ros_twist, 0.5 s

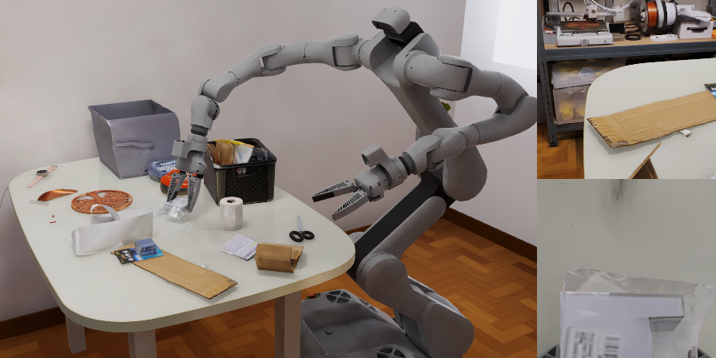R 636 -224 46, 37 31 -88, 64 -77 0, 74. L 339 257 186, 93 -1 -36, -1 -100 0, 119. Camera 1025 1683 841, -32 -88 -34, -94 34 0

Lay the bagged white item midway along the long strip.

right_twist: {linear: {x: 0.000, y: 0.000, z: 0.019}, angular: {x: 0.00, y: 0.00, z: 0.00}}
right_gripper: {position: 0.054}
left_twist: {linear: {x: 0.000, y: 0.000, z: 0.000}, angular: {x: 0.00, y: 0.00, z: 0.00}}
left_gripper: {position: 0.120}
